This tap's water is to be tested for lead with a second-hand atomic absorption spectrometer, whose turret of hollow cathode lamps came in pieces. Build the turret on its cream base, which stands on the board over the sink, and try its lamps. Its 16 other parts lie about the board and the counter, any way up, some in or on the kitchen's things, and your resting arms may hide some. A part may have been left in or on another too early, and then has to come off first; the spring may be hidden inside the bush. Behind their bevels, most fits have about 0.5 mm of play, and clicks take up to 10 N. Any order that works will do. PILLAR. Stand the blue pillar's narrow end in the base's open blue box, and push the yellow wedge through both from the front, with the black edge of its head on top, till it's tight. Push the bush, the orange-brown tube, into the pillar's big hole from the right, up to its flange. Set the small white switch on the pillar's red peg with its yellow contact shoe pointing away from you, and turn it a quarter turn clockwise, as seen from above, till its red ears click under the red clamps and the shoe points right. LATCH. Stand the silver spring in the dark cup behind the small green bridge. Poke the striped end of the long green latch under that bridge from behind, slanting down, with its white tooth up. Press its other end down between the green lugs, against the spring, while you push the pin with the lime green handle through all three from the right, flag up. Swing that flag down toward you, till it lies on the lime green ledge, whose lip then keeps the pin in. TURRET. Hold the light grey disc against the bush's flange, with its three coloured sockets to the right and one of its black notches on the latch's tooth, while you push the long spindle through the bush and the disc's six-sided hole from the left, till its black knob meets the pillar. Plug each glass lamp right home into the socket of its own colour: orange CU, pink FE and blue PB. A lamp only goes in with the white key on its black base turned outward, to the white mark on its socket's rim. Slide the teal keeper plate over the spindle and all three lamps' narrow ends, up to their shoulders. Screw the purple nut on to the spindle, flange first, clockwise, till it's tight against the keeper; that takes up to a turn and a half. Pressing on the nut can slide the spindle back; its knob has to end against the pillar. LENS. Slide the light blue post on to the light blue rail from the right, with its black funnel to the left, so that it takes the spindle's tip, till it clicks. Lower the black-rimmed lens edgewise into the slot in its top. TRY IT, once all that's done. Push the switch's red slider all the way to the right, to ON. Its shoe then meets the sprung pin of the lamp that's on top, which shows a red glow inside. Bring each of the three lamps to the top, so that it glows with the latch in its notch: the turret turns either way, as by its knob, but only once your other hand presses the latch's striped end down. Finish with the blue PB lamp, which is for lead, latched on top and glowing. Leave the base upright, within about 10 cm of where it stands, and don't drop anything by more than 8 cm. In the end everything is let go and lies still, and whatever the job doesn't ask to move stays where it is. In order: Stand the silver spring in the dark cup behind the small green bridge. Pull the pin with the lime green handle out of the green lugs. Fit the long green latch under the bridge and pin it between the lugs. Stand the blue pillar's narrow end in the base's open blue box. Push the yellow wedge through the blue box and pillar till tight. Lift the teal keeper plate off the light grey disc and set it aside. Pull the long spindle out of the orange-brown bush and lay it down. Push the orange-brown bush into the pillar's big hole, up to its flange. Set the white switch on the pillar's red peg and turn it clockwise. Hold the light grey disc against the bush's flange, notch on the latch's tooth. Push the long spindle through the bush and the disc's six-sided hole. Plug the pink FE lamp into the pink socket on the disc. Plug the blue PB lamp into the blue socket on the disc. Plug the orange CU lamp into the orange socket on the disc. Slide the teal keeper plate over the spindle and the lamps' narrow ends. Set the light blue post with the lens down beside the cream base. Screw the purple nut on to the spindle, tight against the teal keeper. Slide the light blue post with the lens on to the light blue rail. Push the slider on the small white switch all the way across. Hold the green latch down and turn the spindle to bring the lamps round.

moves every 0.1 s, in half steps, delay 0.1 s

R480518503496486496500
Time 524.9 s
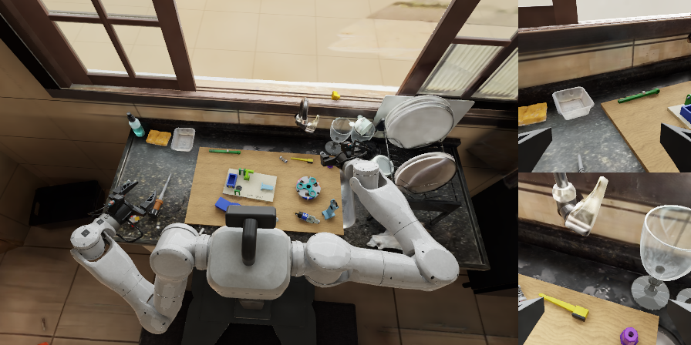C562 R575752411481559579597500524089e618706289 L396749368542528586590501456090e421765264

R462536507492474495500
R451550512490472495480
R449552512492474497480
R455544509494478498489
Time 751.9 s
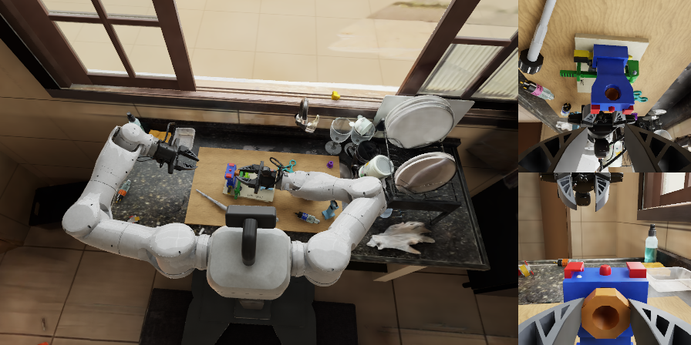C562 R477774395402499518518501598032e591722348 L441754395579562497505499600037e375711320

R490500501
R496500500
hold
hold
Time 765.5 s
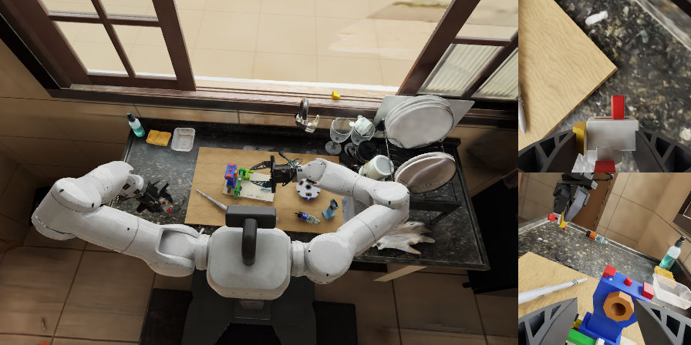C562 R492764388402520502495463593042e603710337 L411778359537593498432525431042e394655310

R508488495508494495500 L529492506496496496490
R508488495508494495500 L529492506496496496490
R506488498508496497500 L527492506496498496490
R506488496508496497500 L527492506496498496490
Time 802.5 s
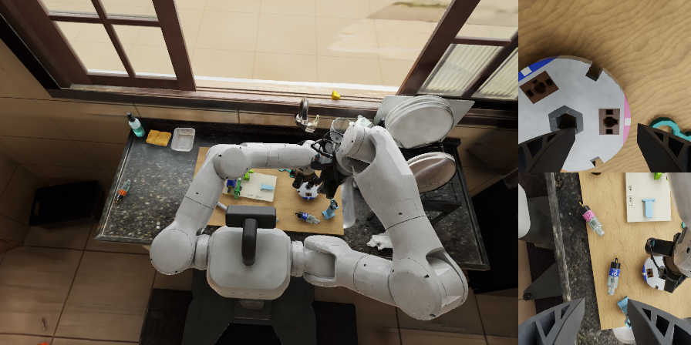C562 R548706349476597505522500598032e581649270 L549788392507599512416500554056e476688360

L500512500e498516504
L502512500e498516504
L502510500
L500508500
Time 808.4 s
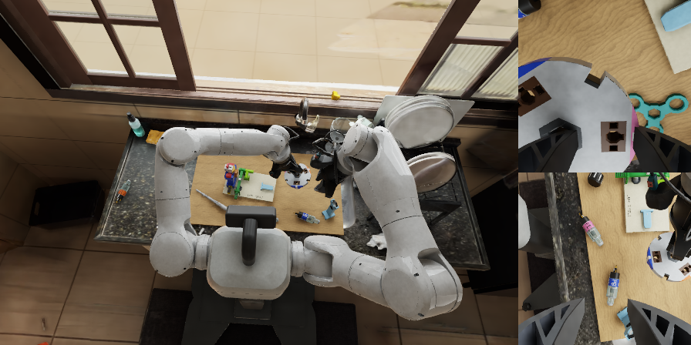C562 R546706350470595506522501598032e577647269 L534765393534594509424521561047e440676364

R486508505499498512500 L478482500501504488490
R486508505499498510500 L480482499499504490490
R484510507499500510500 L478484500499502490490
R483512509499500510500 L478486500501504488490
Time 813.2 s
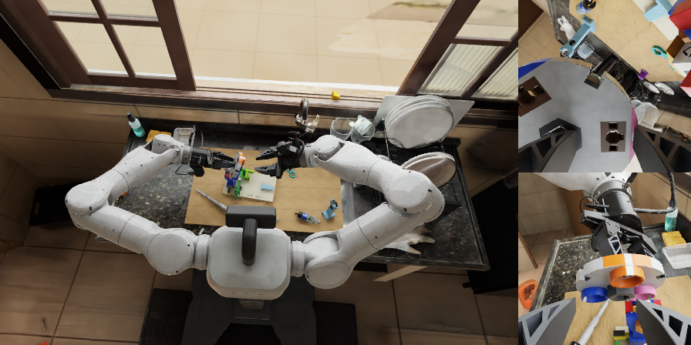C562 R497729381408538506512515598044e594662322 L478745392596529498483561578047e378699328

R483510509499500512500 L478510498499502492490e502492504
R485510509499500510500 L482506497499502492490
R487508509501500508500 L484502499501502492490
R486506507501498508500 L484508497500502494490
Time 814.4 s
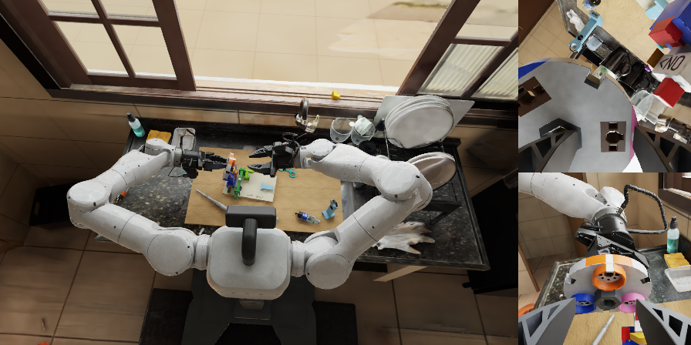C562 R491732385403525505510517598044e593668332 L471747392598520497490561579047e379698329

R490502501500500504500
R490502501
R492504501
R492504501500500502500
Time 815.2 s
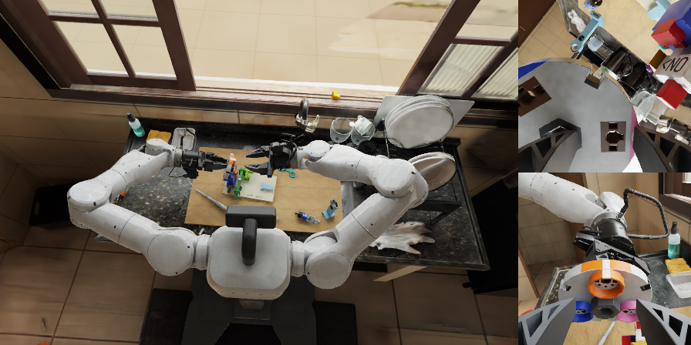C562 R488733386402521506509517598044e592670334 L471747392598520496490561579047e379697329

R492502503500498502500 Le504490506
R494502500
R496502498
hold
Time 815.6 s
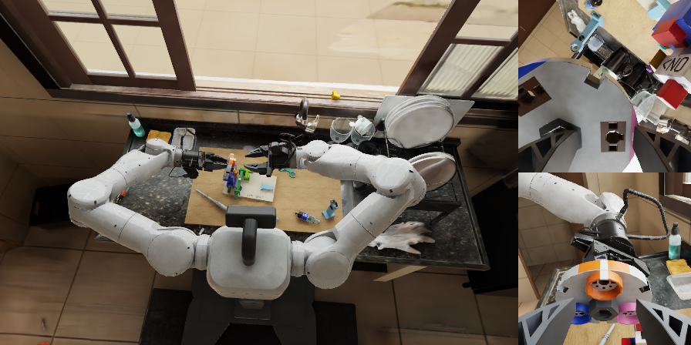C562 R487733386402521505509517598044e592670335 L471747392598520496490561579047e379697330

hold
hold
hold
hold
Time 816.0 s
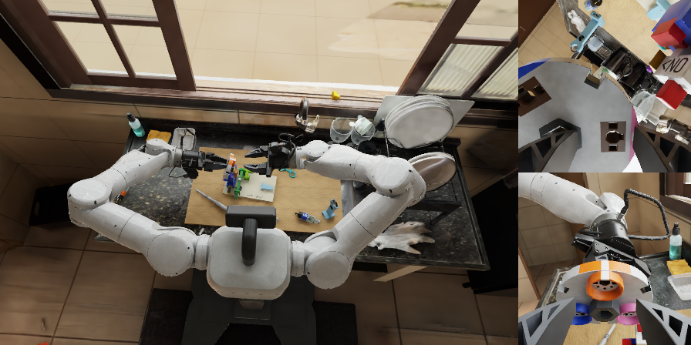C562 R487733386402520505509517598044e591670336 L471747392598520496490561578047e379696330

hold
R482502501
R468504502
R466504502
R472504502
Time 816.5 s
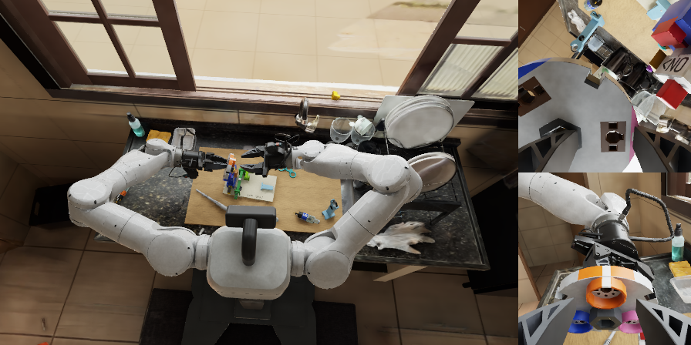C562 R483733386402520505508517598044e589670338 L471747392598520496490561579047e379696330

R478504502
R482506501
R490504503
R492502503
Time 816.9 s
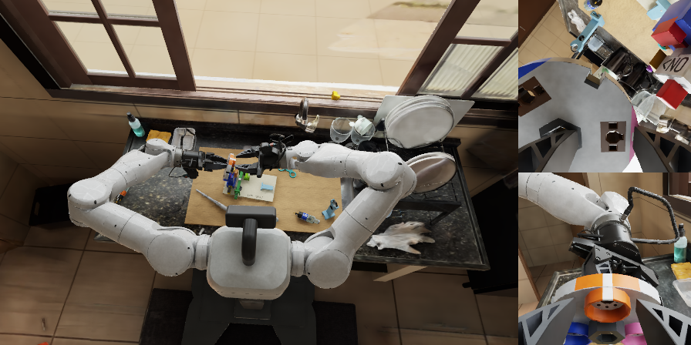C562 R479734386402520504508517598044e586670341 L471747392598520496490561579047e379696330

R490502503
R486504501
R486504503
R490502503
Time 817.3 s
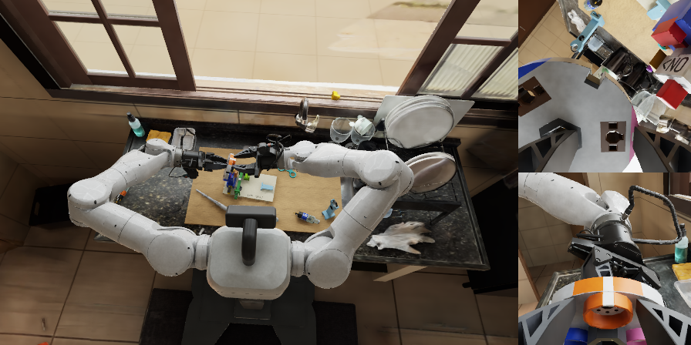C562 R476735386402520504508517598044e585670342 L471747392598520496490561579047e379696330

R496500502500500500460
R500500502500500500460
R500500500500500500467
R500500500500500500467
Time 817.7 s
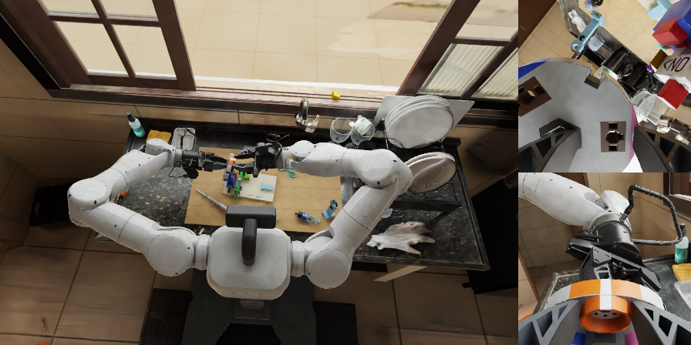C562 R476735387402520504508517598034e584670342 L471747392598520496491561578047e379696330

R500500500500500500467
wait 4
L498502500500500498514
L498502500500500498508
L500502500500500500506
hold
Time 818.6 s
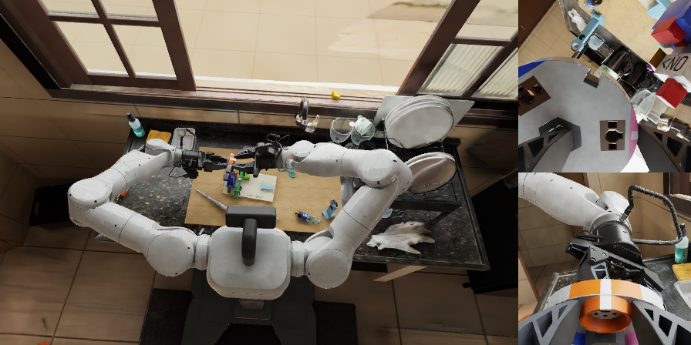C562 R476735387402520504508517598034e584670342 L471747392598519497491561579055e379696330

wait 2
L488498501
L476496500
L468494504
L474496504
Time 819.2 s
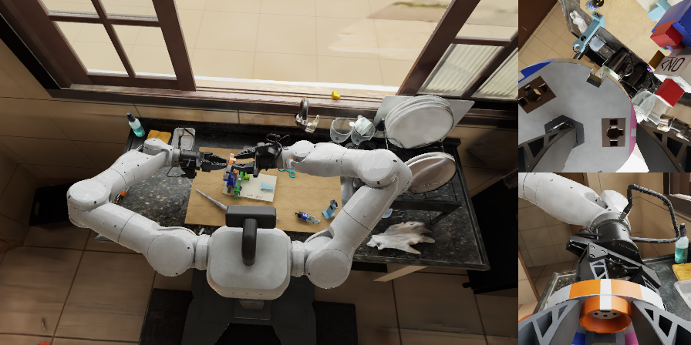C562 R476735387402520504508517598034e584670342 L469747392598519496491561579055e379697329

L476496504
L472494502
L468494502
L474496504
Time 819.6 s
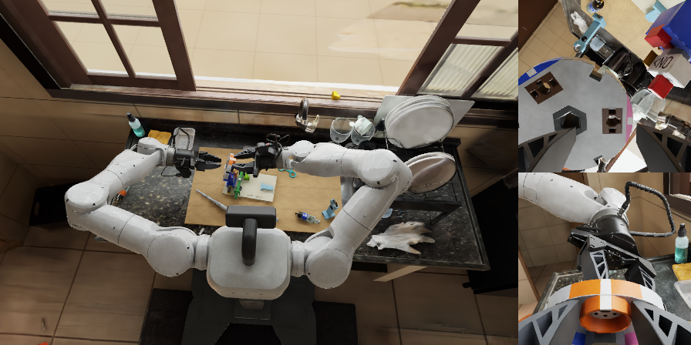C562 R476735387402520504508517598034e584670342 L464746392598519496491561579055e378697328

R502490502502500496490 L486498503
R506478504504502494490 L496500500
R508468505504502494490
R509470507504502494490
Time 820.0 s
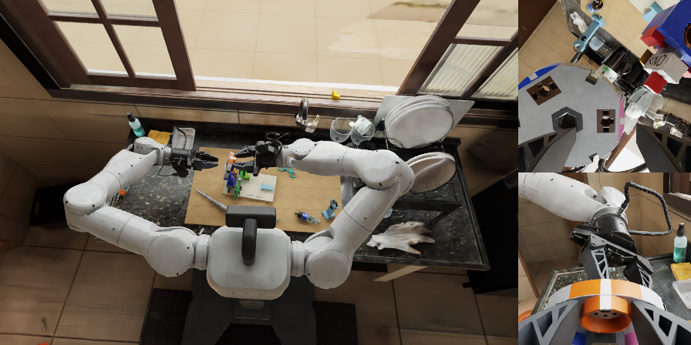C562 R476732387403523505509516598034e584668340 L462745392598519496491561579055e378697327

R509470507504502494490
R508472505504502494490
R508470505504502494490
R513492507505504490490
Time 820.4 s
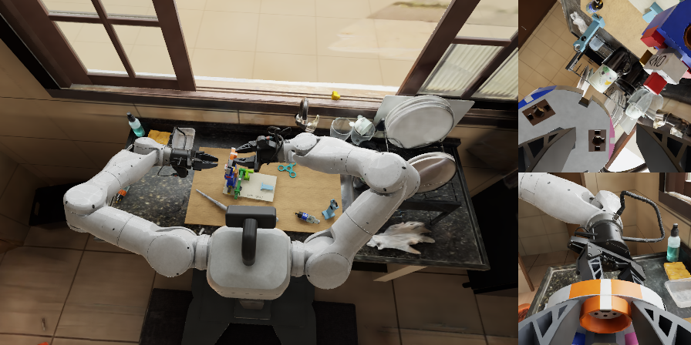C562 R478727388404528507511514598034e585664336 L462745392598519496491561579055e378697326

R517512511505504488490
R519524511505504486490
R519522513507504485490
R517520513505504488490
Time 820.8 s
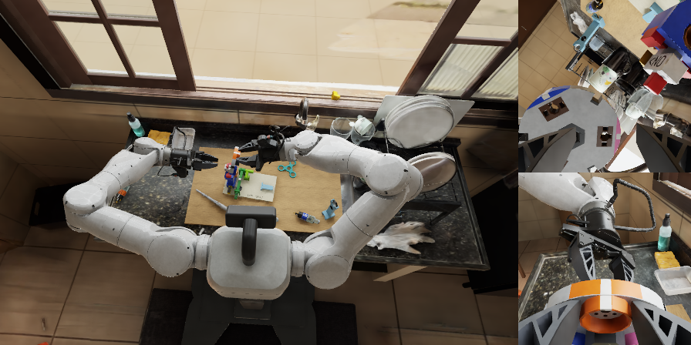C562 R481729390407536510514509599034e584661334 L461745392598519496491561579055e377697326

R513526509503504490490
R509528507504502494490
R506530504502500496490
R506532506502502494490
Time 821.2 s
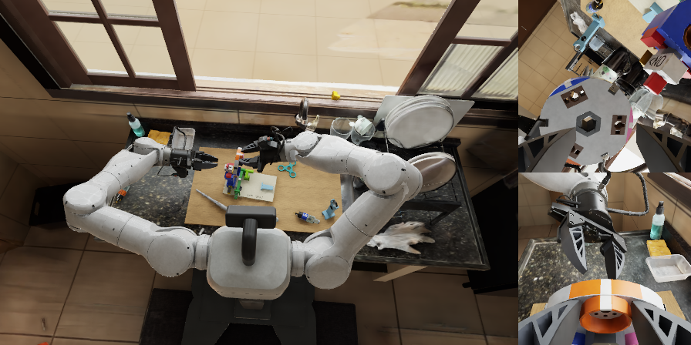C562 R483734391409541512516505599034e583660334 L461745392598519496491561579055e377697326

R507532508502502494490
R506530506502502496490
R508532505502502494490
R506528504
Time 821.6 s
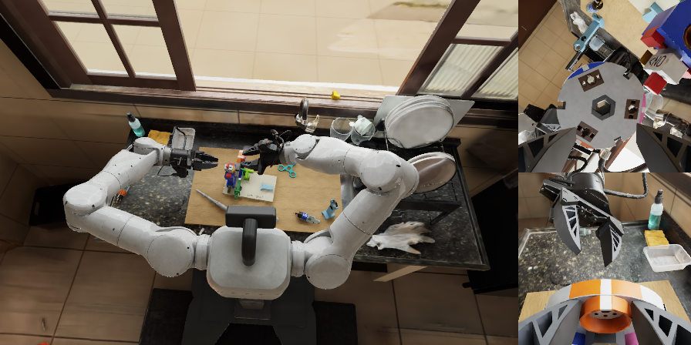C562 R484740392411544514517503599034e581661336 L461745392598519496491561579055e377697326

R504530504502502496490
R504532504
R504532502
R504532502500500496490
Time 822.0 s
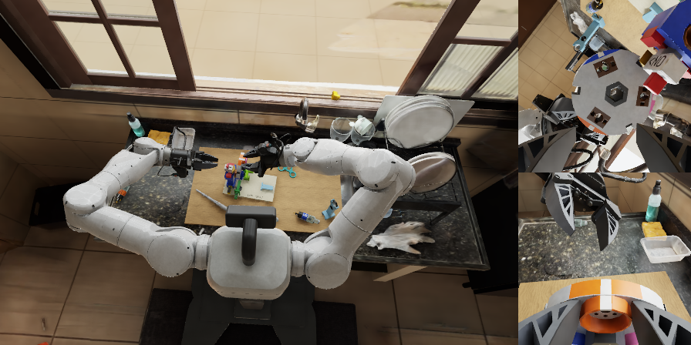C562 R485745392412546515518502598034e580662338 L461745392598519496491561579055e377697326

R504532504
R504528504
R504528504500502498490
R504524506502502496490
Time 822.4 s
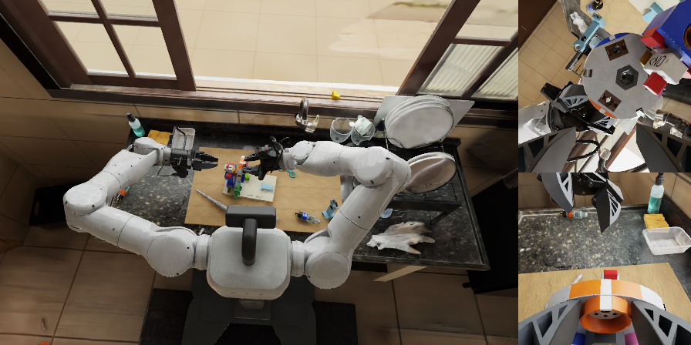C562 R485751392413547515517502598034e579664341 L461745392598519496491561579055e377697326

R502522504
R500518504
R500518504
R498516504
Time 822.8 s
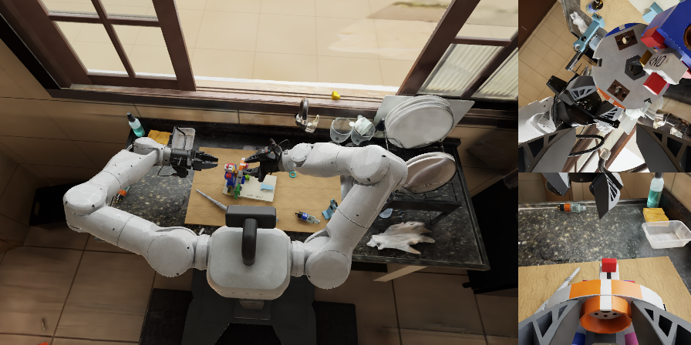C562 R485755393414548515518501598034e578665343 L461745392598519496491561579055e377697326

R498516504
R498514504
R498512504
R498510504
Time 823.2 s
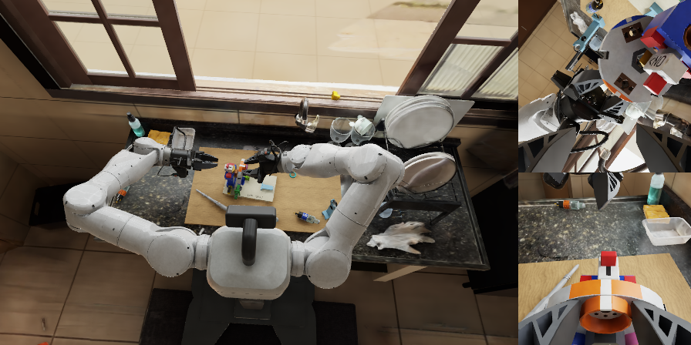C562 R485758393414548515518501598034e577666344 L461745392598519496491561579055e377697326

R498508504
R498508504
R498508504
R498506502
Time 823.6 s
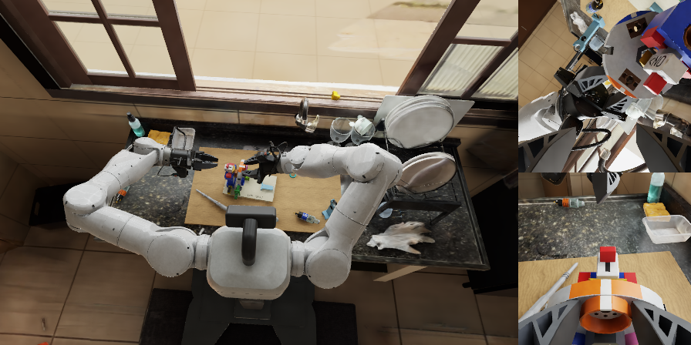C562 R484759393414548515518501598034e576667346 L461745392598519496491561579055e377697326

R498506502
R498506502502502498490
R498508504
R498508500
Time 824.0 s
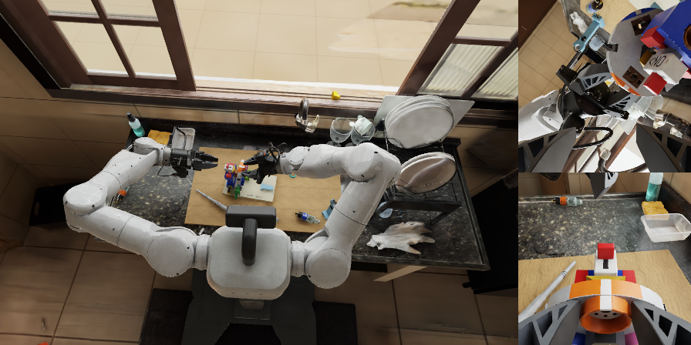C562 R484761394414549516519500598034e575668346 L461745392598519496491561579055e377697326

R498508502
R498506502
R498506504
R498504502
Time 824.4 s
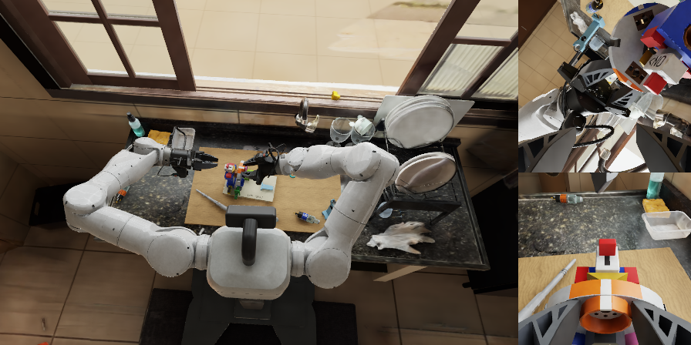C562 R484762393414549516519500598034e575668347 L461745392598519496491561579055e377697326

R500502502
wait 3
R494502504500498498490
R488502507
R490500505
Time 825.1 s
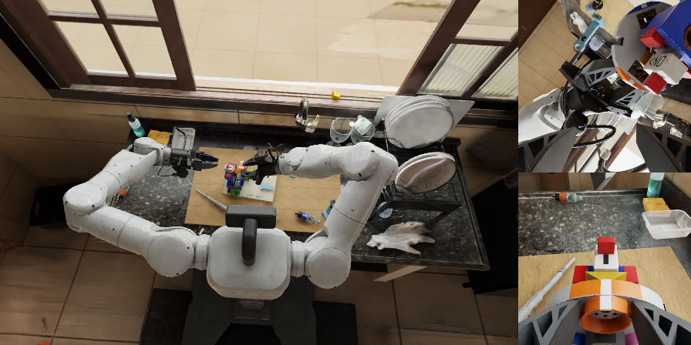C562 R483763394415550516518500598034e574669348 L461745392598519496491561579055e377697326

R496506500
R498510500
R498512502
R500512502
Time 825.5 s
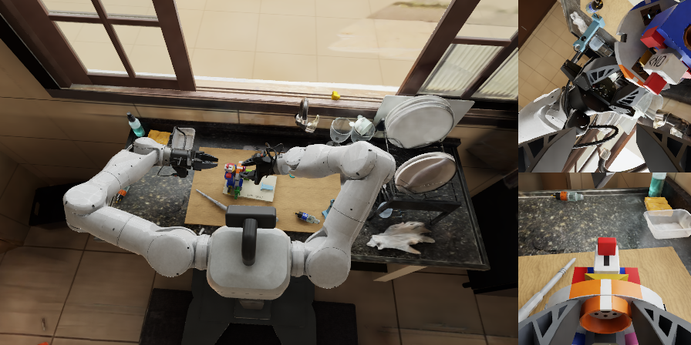C562 R482764394415550515518500598034e573669349 L461745392598519496491561579055e377697326

R500508502
hold
hold
hold
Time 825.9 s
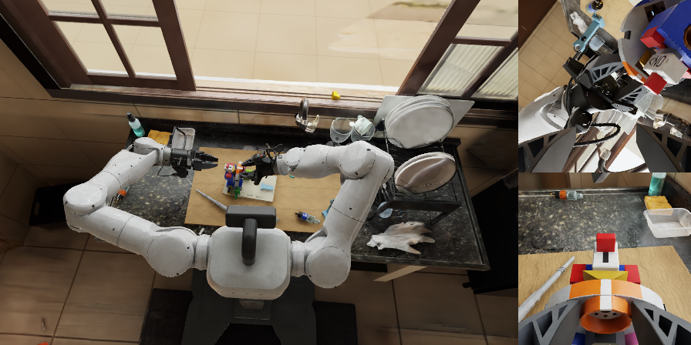C562 R482765394415550515518500598034e573670349 L461745392598519496491561579055e377697326

hold
L503496490509500511500
L509494479520500521500
L507484487517500513500
L505488490517500515500
L505496486522502525500
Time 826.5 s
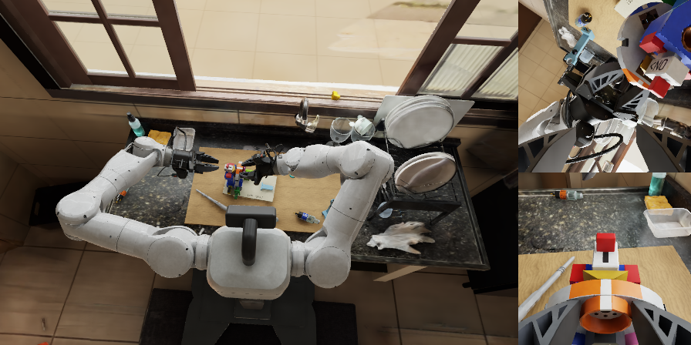C562 R482765394415550515518500598034e572670349 L462746389595531499484552584055e375698320

L509490481528504526500
L511490483528504528500
L511492481526506528500
L511494479526508528500
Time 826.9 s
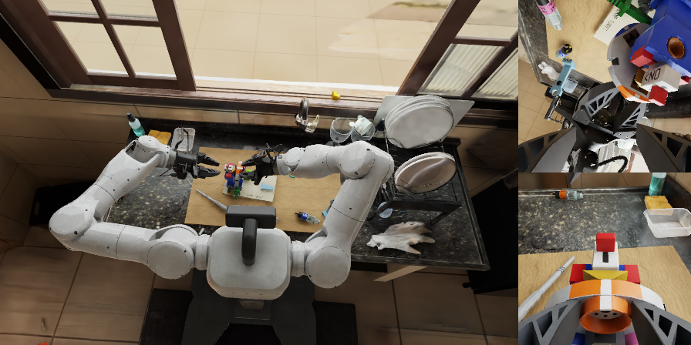C562 R482765394415550515518500598034e572670349 L464746385586550503477533592055e373700313

L510498477526508530500
L512500475524510530500
L512500475522512530504
L512504477522512530500
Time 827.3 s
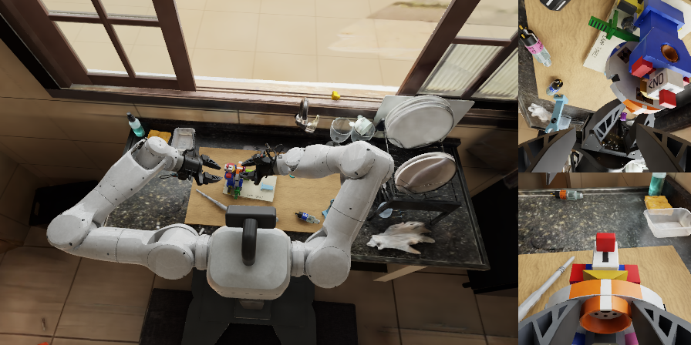C562 R482765394415550515518500598034e572670349 L465748380573568508478512597055e372702309

L509500485513508517500
L509502483511508517500
L507510479514510525500
L511506481512510521500
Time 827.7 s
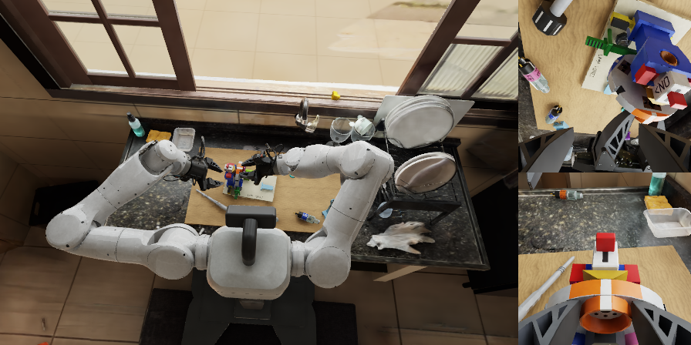C562 R482765394415550515518500598034e572670349 L467749377562578512483498599058e373700310

L509506483512510521500
L509512481514512525500
L509510481512512521500
L507510481510512521500
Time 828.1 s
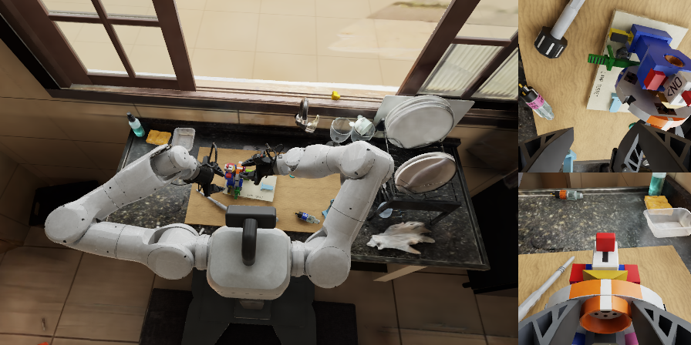C562 R482765394415550515518500598034e572670349 L468751373550586515491488599058e374695313

L507514481510512525500
L509512483508512522500
L509514481508512522505
L507518479508512526505e532430532
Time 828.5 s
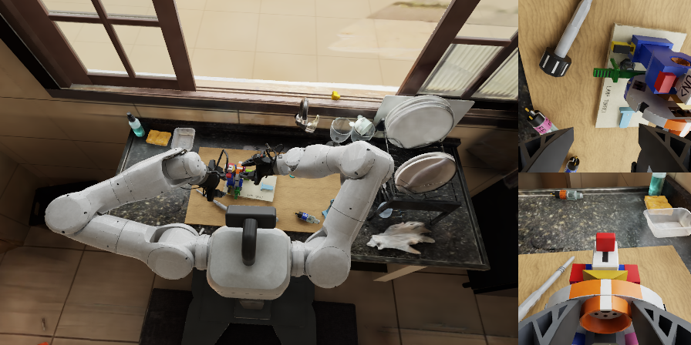C562 R482765394415550515518500598034e572670349 L469754370537591517501481598059e377687318

L508518477506512524500e536426529
L503516482506514526500
L505520480506514526500
L507520479504512524500
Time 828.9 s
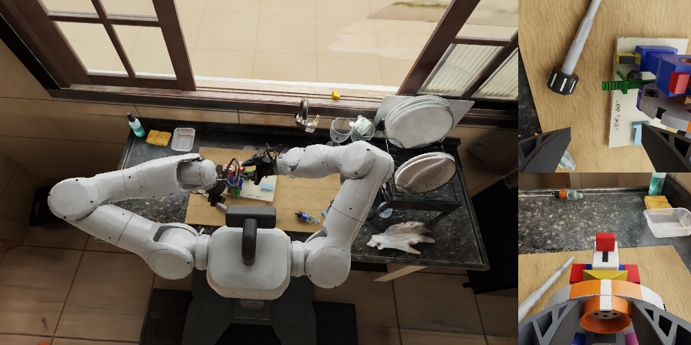C562 R482765394415550515518500598034e572670349 L470757367523595520512477597062e384675325

L506524477502514524500e567426533
L507524479502514524500e581418532
L499522484504514528500
L503524484504514526500
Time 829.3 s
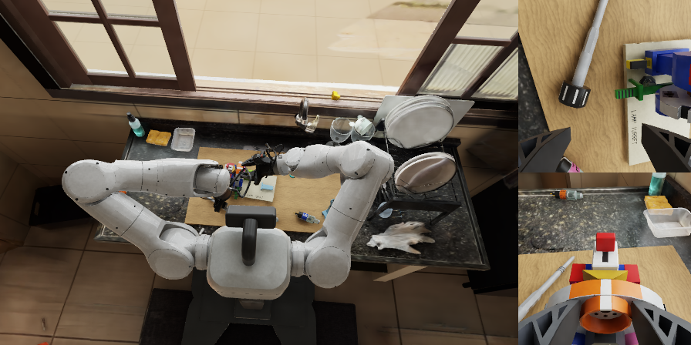C562 R482765394415550515518500598034e572670349 L472761363509597521524478594062e397663332

L507526481502514524500
L507528479500512524500e604446525
L505518488499508516500e588444502
L496516496501508518500
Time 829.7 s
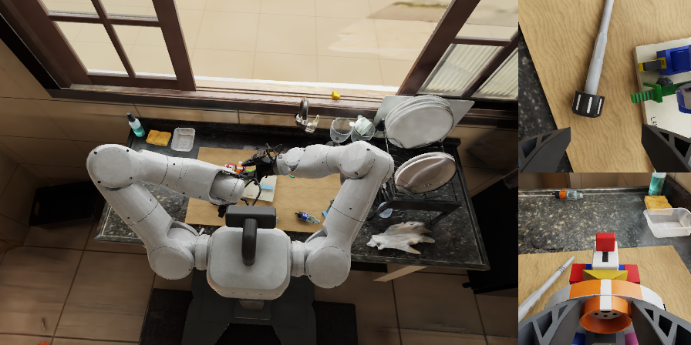C562 R482765394415550515518500598034e572670349 L473766359496598521535482592062e413655339

L500520494499510520500
L505528486498512524500e607472512
L505520488499508516500e596468493
L500518494501508518500
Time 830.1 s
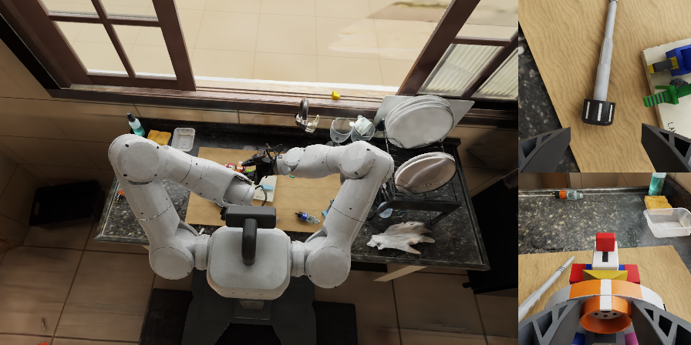C562 R482765394415550515518500598034e572670349 L473770357484596521543487589062e429649341

L500520494499508518500
L503524490497510518500e596490493
L503524488497508518500e599488479
L496512500501506514500
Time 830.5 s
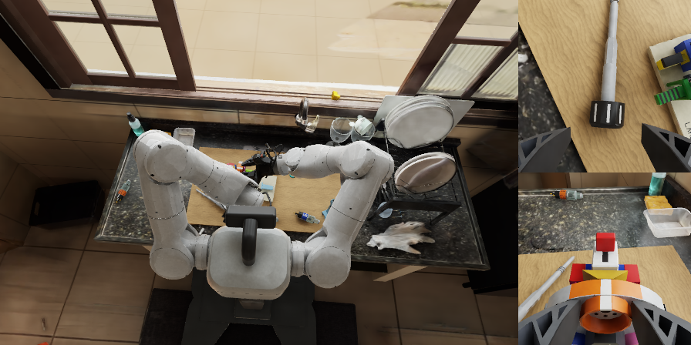C562 R482765394415550515518500598034e572670349 L474775356475594522549493587062e444647340

L500512498500504506500
L502514496500502504500e549494478
L501518492e558494474
L496512502502502506500
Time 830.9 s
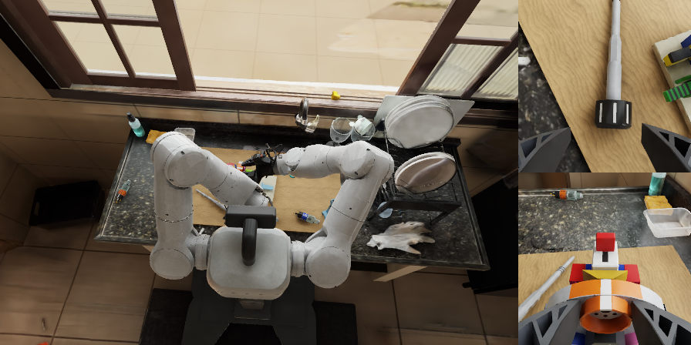C562 R482765394415550515518500598034e572670349 L474778355471593522552496586062e455646337

L498510500500502506500
L502512498
L502512496
L502512496498500502500e524506496
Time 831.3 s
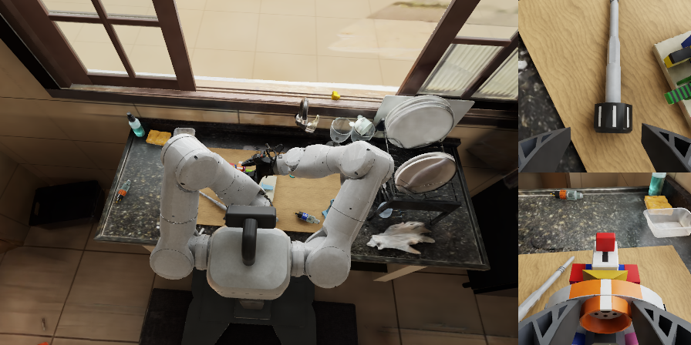C562 R482765394415550515518500598034e572670349 L474780355469592523553496585062e461647336

L500510496e526504494
L498508498500500504500
L500506498
L502508498498502504500
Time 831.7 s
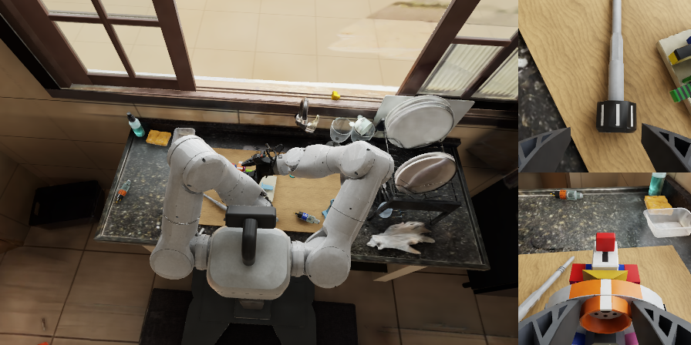C562 R482765394415550515518500598034e572670349 L474781355467592523553498585062e464647335

L502508496
L502508496
L502508496
L502510496
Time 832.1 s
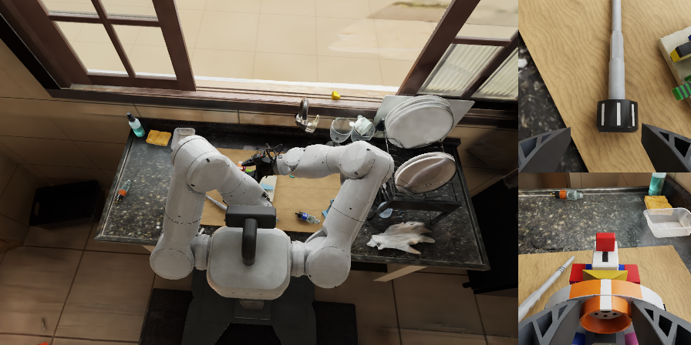C562 R482765394415550515518500598034e572670349 L474782354466591523554499584062e466648336

L500510496500500502500
L500508496500500504500
L502508496
L504506496e499510514
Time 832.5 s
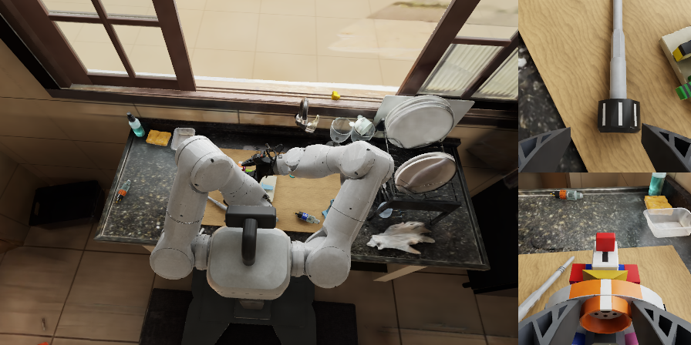C562 R482765394415550515518500598034e572670349 L474784354465591523554499584062e468650337

L502504496e495506512
L504504496
L504502498
hold
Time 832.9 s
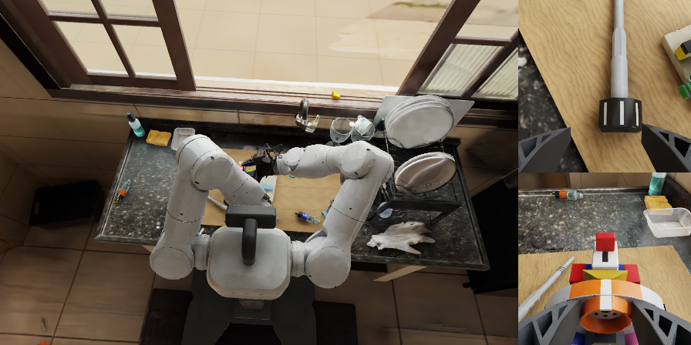C562 R482765394415550515518500598034e572670349 L474784354465591523554499584062e468651338

hold
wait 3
L503508508498504500500
L505514516
L503514520500504500500
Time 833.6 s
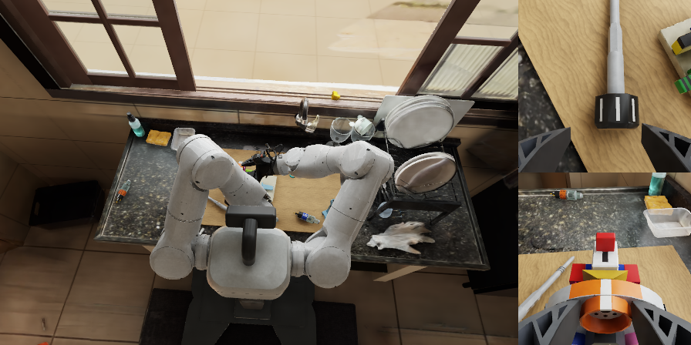C562 R482765394415550515518500598034e572670349 L475785355466591523555500583062e468651339

L503512514
L497514508
L494516506e496518524
L492516505e494518527
